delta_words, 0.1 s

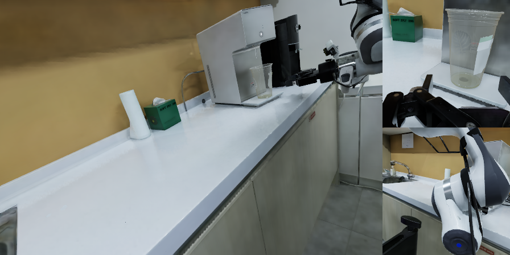R 360 175 801, -85 8 51, 51 -3 86, 83. Camera 254, -8 31 95, 97 26 0

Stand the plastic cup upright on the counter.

R right 6 away 13 tipnear 2 cw 2 tipleft 1
